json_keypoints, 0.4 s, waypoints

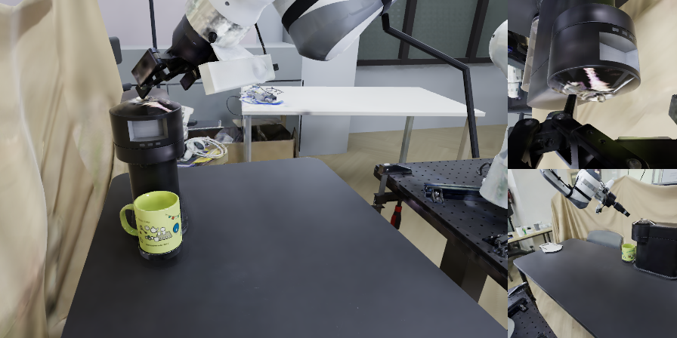R 767 -31 344, 50 -58 -64, 75 66 -1, 84. Camera 719 602 460, -16 -90 -39, -98 17 0
{"arm": {"points": [706.9, 38.1, 420.9, 728.0, -65.6, 344.1, 805.9, 3.0, 343.1]}}

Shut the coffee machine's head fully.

{"arm": {"points": [699.6, 47.4, 441.7, 721.8, -55.8, 364.5, 799.4, 13.2, 364.4]}}
